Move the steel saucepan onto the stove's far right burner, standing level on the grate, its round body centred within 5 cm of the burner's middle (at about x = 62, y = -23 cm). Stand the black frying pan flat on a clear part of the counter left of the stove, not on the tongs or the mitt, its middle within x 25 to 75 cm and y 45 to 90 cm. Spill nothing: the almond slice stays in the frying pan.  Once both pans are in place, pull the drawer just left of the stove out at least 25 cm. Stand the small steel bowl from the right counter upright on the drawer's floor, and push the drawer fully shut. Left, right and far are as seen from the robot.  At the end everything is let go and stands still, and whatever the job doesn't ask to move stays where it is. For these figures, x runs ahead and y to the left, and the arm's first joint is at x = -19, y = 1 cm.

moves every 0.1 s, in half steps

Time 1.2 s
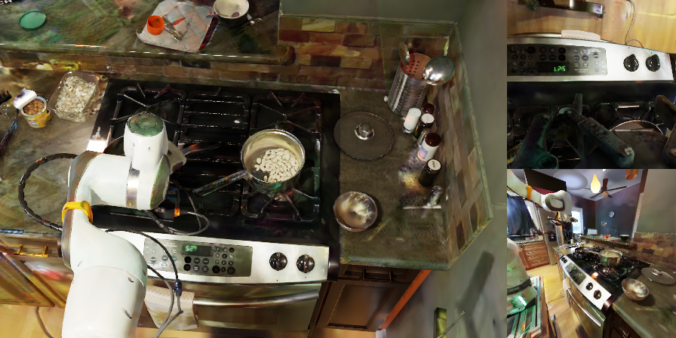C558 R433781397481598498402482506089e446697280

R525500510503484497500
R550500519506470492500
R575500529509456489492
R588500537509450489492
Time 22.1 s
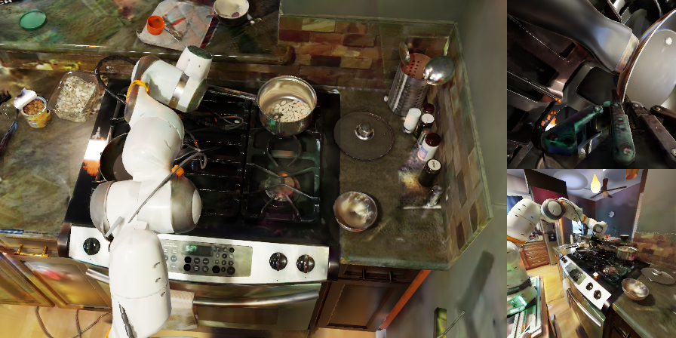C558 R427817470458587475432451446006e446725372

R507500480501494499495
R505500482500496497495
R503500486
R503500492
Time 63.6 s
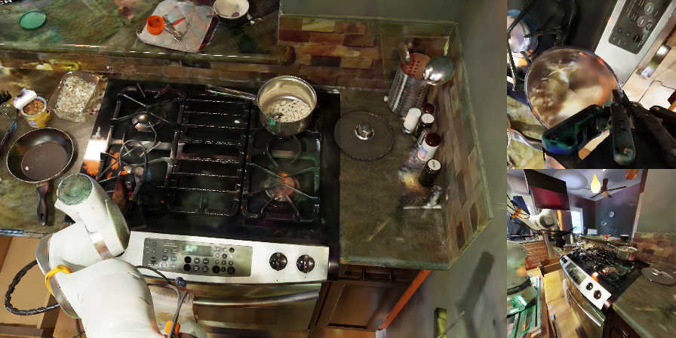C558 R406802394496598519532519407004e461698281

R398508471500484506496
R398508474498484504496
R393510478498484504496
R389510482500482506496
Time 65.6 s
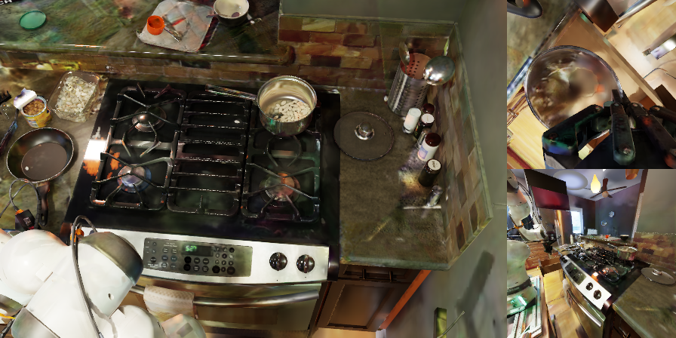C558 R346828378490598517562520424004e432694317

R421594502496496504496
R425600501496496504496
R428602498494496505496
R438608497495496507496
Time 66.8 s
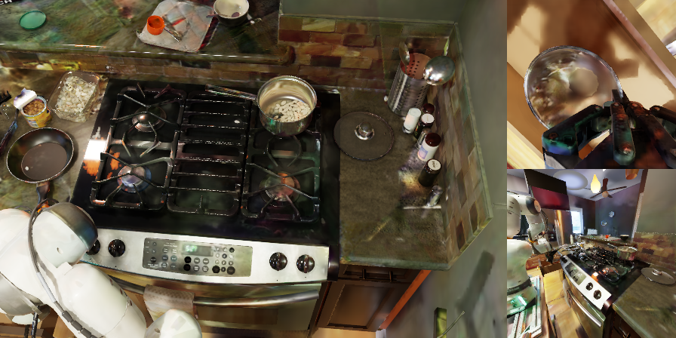C558 R334863378490598516565519427004e405712340

R483546496
R486540497
R487538495
R487534495
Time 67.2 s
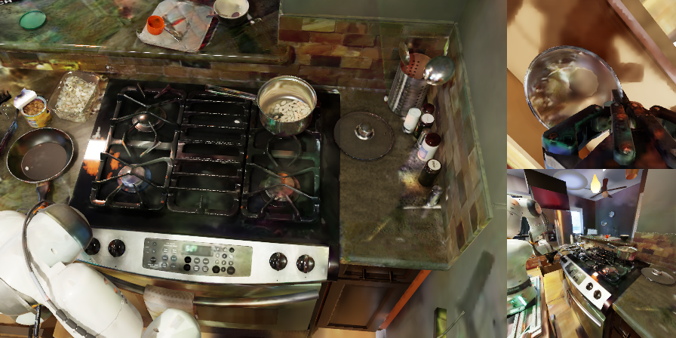C558 R333868378489598516565519427004e401715341

R489532494
R489534494
R490534492
R490530492497500506524
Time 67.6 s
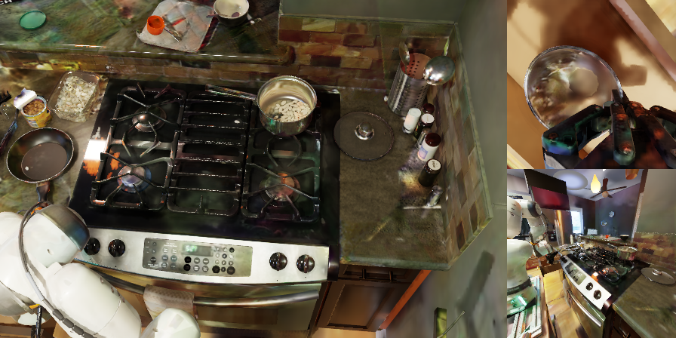C558 R333870378489598516565519427004e400716341

R490526492498500504524
R492520494498500504522
R493520493497500503513
R495520491
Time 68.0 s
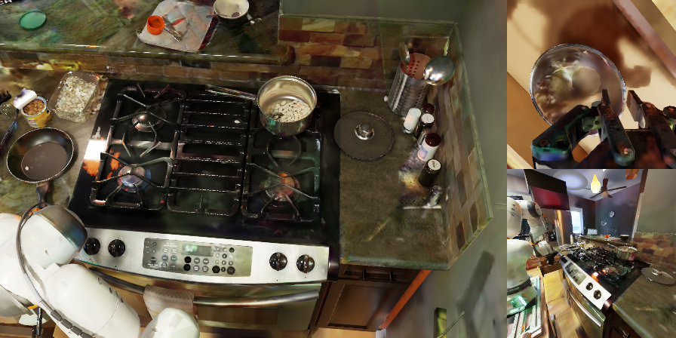C558 R332870379489598517565520427029e399717340

R495520491
R496518493
R497514494
R497508497
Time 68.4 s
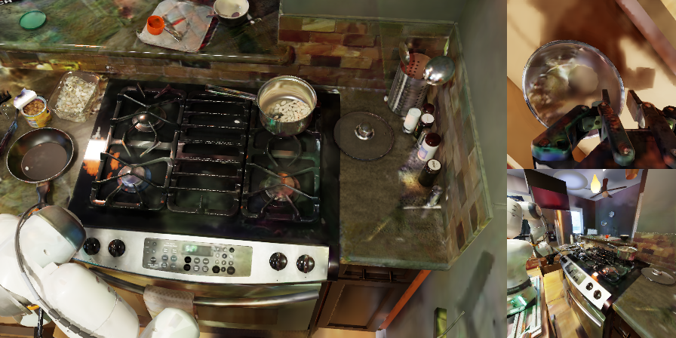C558 R332873377488598515565519427028e398719341

hold
hold
R501496501
hold
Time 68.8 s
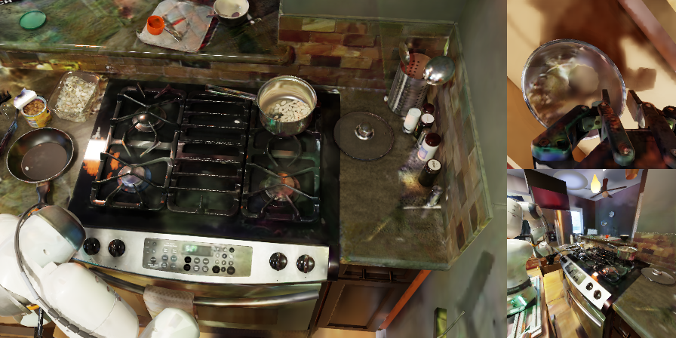C558 R331873378488598515565520427028e397719342

hold
hold
hold
R500498497
R500498497
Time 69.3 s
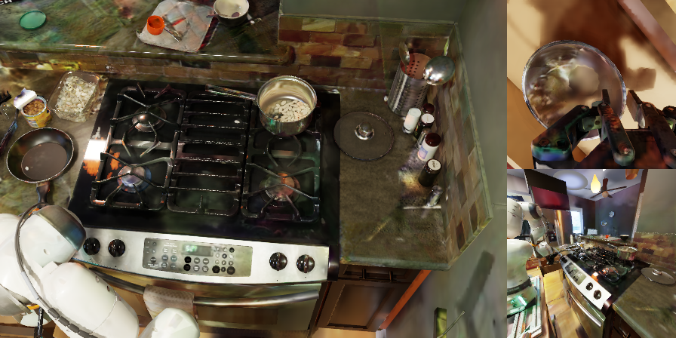C558 R331873378488598515565520426028e397719342

hold
hold
R503498500
R503498500
R503498500
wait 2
R508456488
R512414478
R516382455503494500500
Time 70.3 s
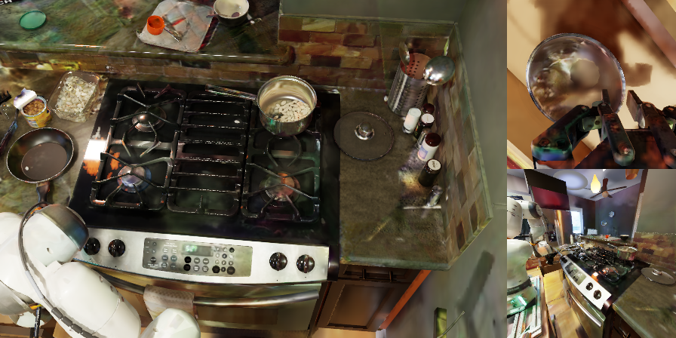C558 R330870376486598514564520426028e399717341

R521366437507492499500
R525370415511488498500
R524378399513486499500
R523408395517486501489
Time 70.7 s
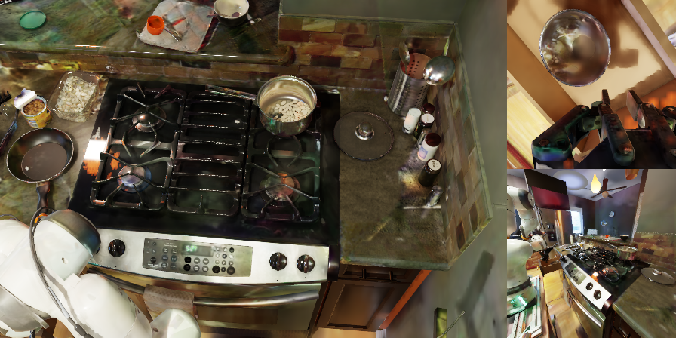C558 R330851364483597517569524432027e411704330

R520432398520486504489
R518454407522488507492
R514470414524488508489
R507478418526488511489
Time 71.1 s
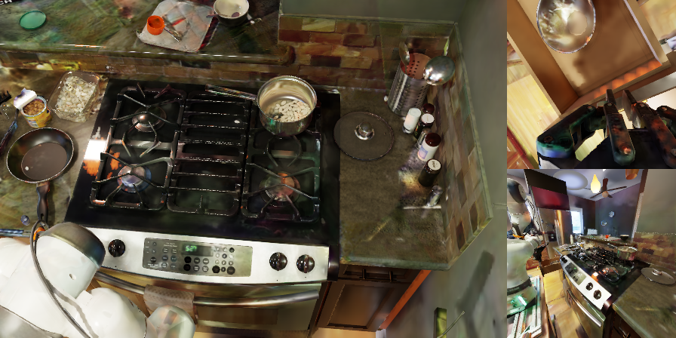C558 R331845348478594524575532442014e417699321

R501482421528488513489
R497506432532488514490
R494530443536490516494
R492538459533492516500
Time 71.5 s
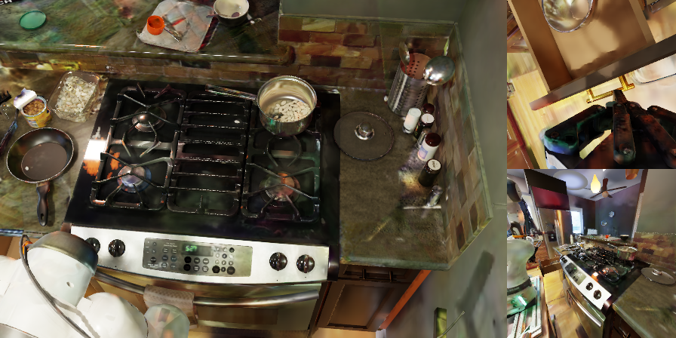C558 R333846337471590534577543453000e417698317

R488556490532496511500
R486572518531498507500
R484580536528498504500
R479564560526498498500
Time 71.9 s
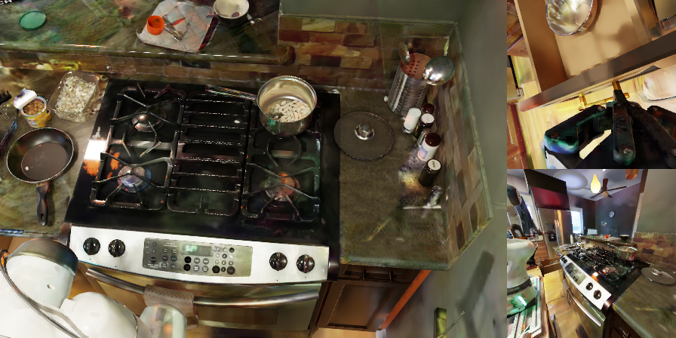C558 R335855337468582548578551463000e409702315

R475544577523498493500
R472526588523498490500
R475514606526496487500
R482508625529498482500
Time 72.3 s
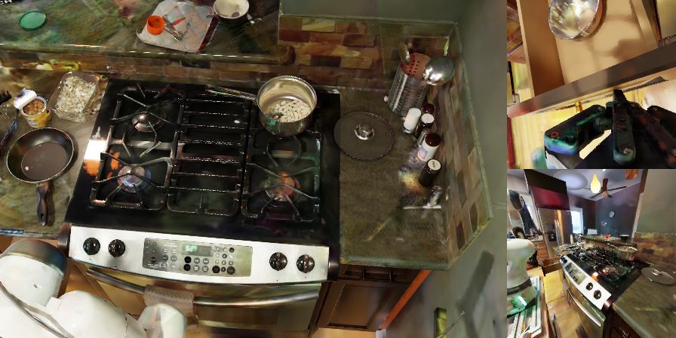C558 R334859345472579555581550470000e403706317

R485506632529500482500
R487506637529502482500
R487506634529500482500
R486506630528500480500e466532534
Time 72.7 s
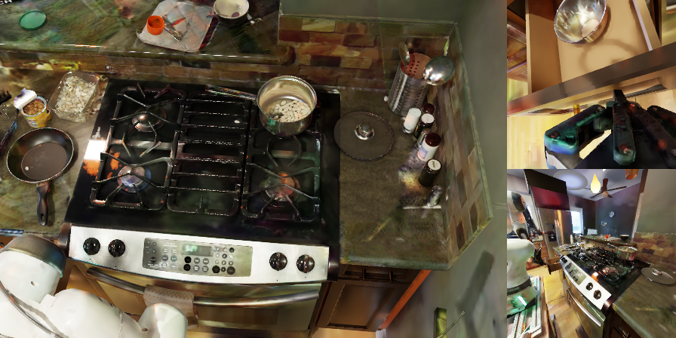C558 R334859361479574563586545476000e400708320

R486506630528500480500e464534535
R484506628528500480500
R484506625526500481500
R484506625526500481500
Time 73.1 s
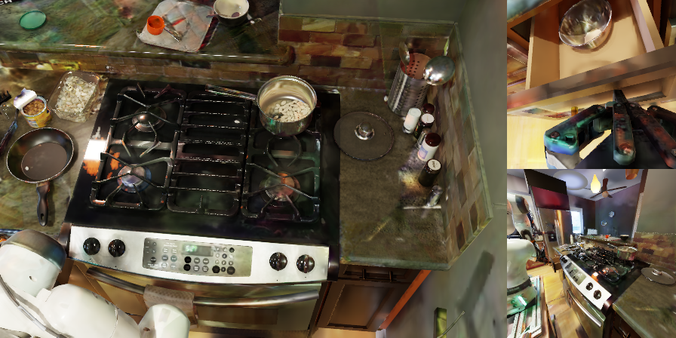C558 R334859376485569571590539481000e397711324

R484506625525500483500
R484504625525500483500
R486504627525500483500
R486504627525500483500
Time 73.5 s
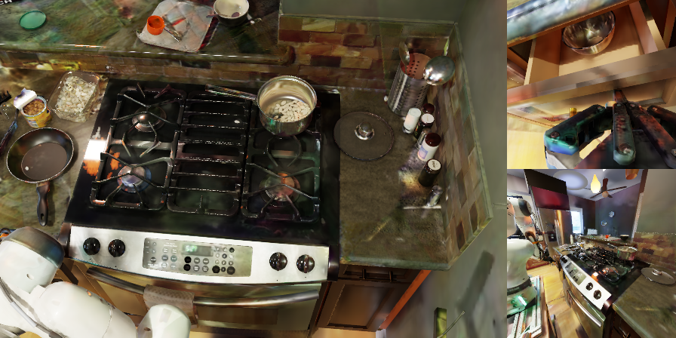C558 R334859390491563577593532485000e394715327

R485504620523498484500
R483504597519498488500
R483504586517498489500
R482504576517498492500
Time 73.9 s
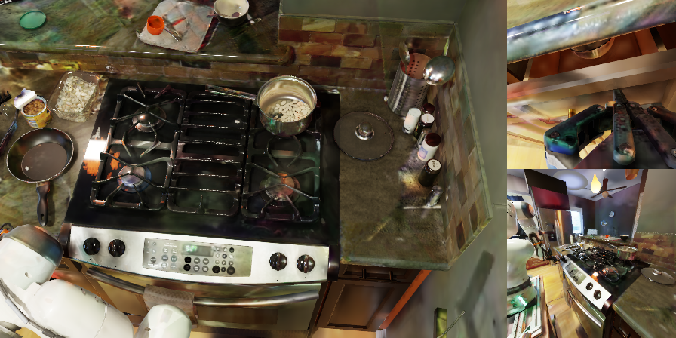C558 R334859402495558581595527486000e391719330

R483504570516498494500
R483502564516496494500
R483502559513496494500
R485502555512496495500
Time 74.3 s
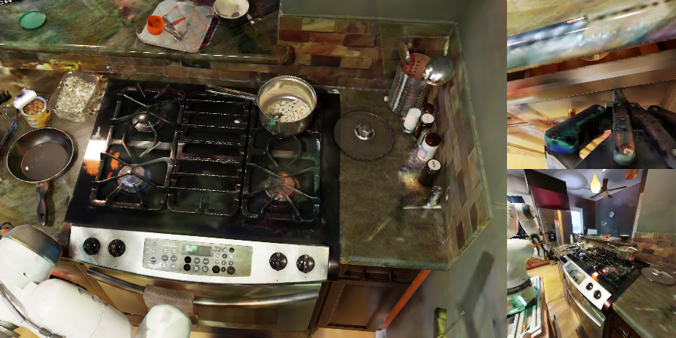C558 R334859407497556583596524487000e389721331

R485500552512496495500
R485500552513496496500
R485500549513496496500
R484500547511496498500
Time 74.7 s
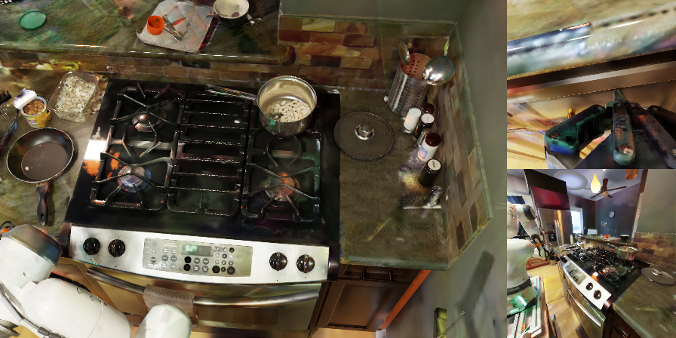C558 R334860410498554584597523488000e389722332

R484500542510496499500e489520515
R484500536510496499500
R486500532510496499500
R485500528508496500500
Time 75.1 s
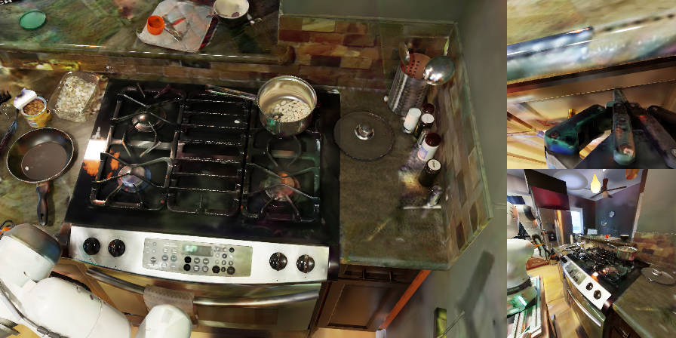C558 R334860412498553584597522488000e388723333

R485500525508496500500
R485500525507496499500
R486500523506498500500
R489500521
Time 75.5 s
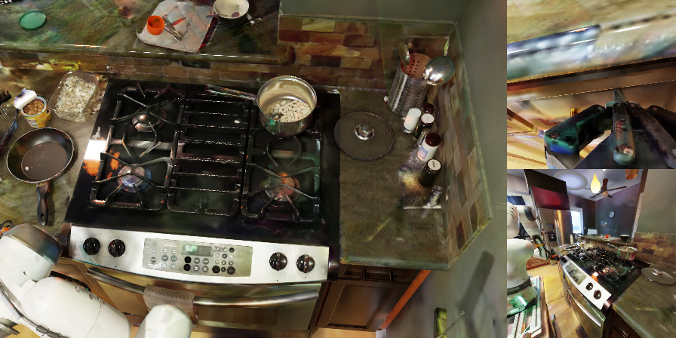C558 R333860412497552585597522490000e388723333

R493498520
R496496520
R499496520
R499496520
R499496520
R499496520
R501496518
R501496518
R501496518
R501496518
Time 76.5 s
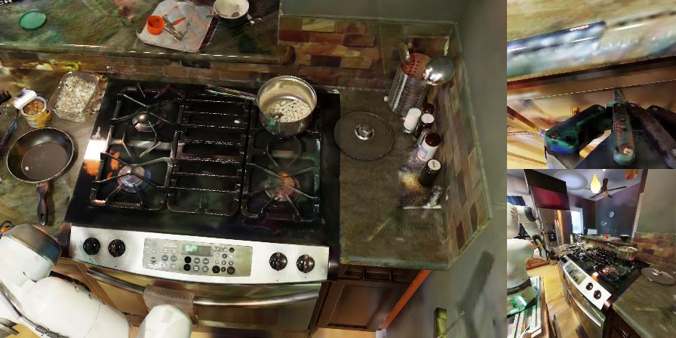C558 R332860412497552585597522490000e387724333

R502480493504500502516
R504466466504500502516
R506460456503500500512
R510452437501500501520
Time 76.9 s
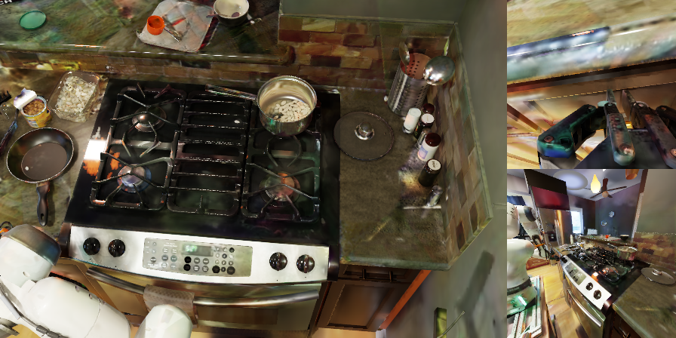C558 R331858412496550587597523491018e388723332

R513452423499500501516
R518456416497502500512
R519460417
R522466426
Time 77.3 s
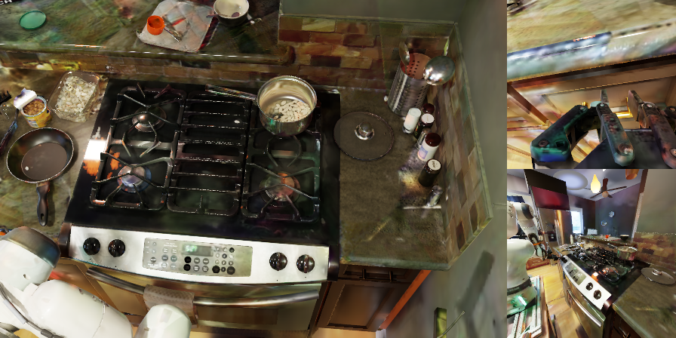C558 R330854406496549587597524491031e390720329

R523472436496502498509
R524476443496502498509
R524478446496502498506
R522478447
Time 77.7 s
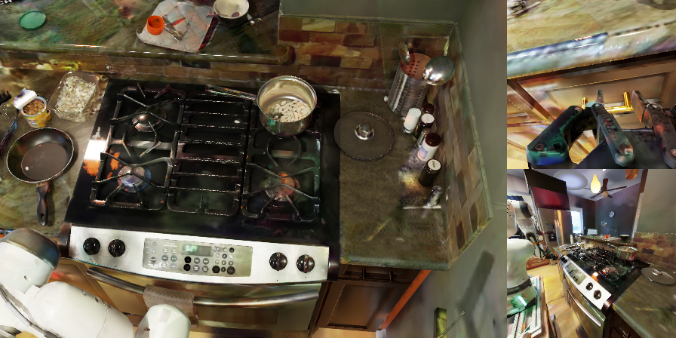C558 R331851402496549587597524491040e391717327

R519478447
R519478447
R519480453
R520484457
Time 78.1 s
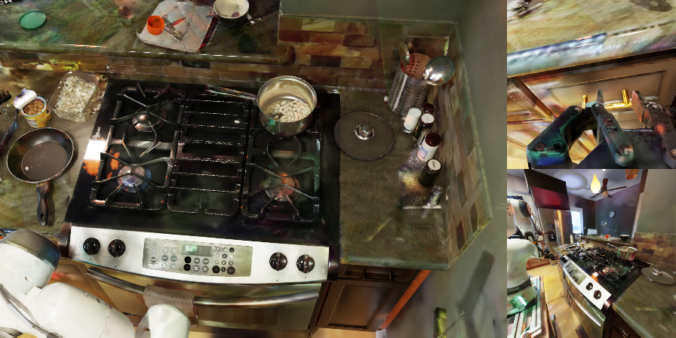C558 R331850399496549587597524491040e392716326

R520486463
R519488464
R519490464
R517490465
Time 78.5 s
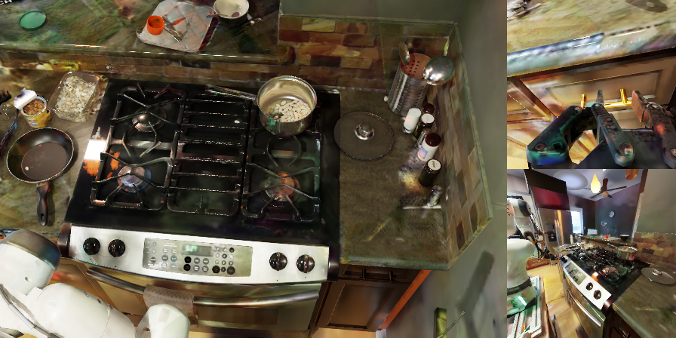C558 R332849398497550587597523490040e393715325

R514490468
R511490479
R506494492
R503498500
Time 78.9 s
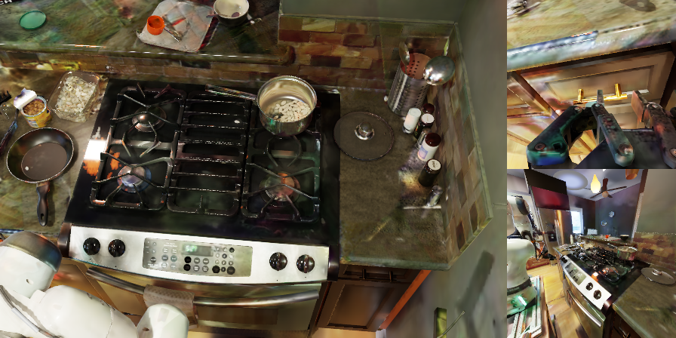C558 R334848394497551586597523490040e395713324

R501502504
R500504506
R500504506
R498504504
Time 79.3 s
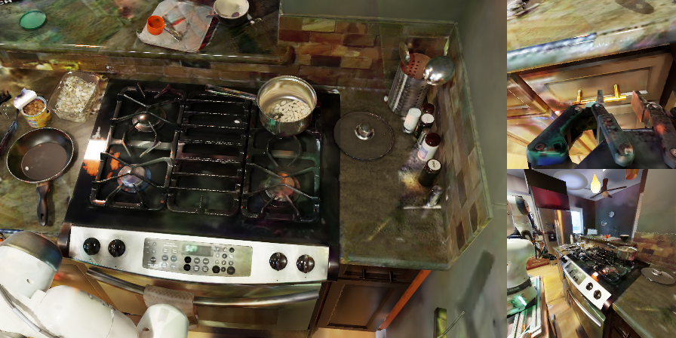C558 R334848394497551586597523490040e395713323

R497504503
R496504501
R496504501
R496504501
R496504501
R496504501
R496504501
R496504501
R496504501
R496504501
R497504500
hold
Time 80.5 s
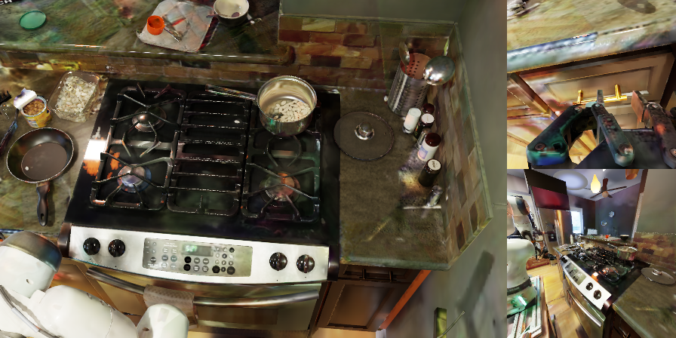C558 R334848395497551586597523490040e395713324

hold
hold
hold
hold
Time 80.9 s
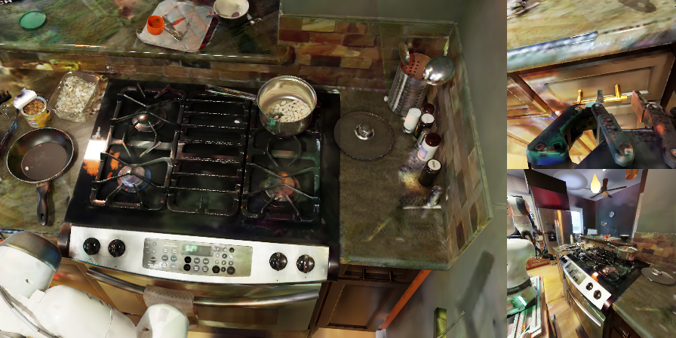C558 R334848395497551586597523490040e394713324

done
